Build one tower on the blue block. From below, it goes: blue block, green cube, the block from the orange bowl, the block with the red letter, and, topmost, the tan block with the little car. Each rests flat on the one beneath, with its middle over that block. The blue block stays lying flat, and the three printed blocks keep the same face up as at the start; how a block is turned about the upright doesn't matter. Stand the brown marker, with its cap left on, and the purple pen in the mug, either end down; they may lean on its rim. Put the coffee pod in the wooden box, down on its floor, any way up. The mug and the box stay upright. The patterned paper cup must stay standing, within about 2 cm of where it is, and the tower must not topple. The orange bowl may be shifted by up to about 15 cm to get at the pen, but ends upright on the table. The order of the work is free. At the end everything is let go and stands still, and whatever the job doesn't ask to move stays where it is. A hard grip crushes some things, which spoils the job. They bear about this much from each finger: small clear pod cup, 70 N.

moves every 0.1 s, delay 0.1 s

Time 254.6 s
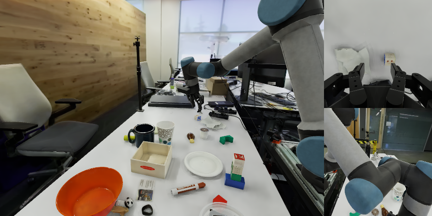C519 R556588484529594516450501587050

R498510528
R499503515
R499500510
R499497505
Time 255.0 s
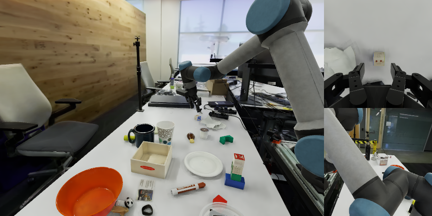C519 R556591490530594516451501587050

R499497505
R499497504
R499497504
R499498503
R500499502
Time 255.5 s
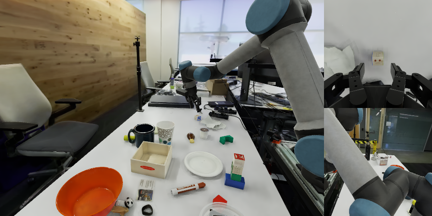C519 R555591491530594517451500587050

hold
hold
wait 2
R502506501
R504513502
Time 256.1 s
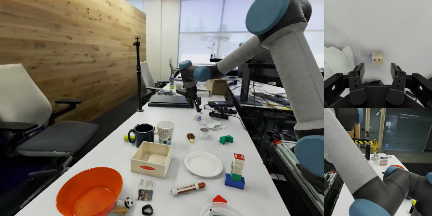C519 R555591491529594517451500587050

R509527504
R513538504499499499500
R514540503
R512535501
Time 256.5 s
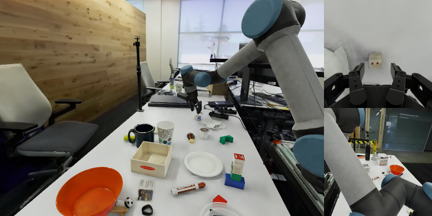C519 R558599494529594518450499587050

R509525499
R507520498
R504511497
R503507496
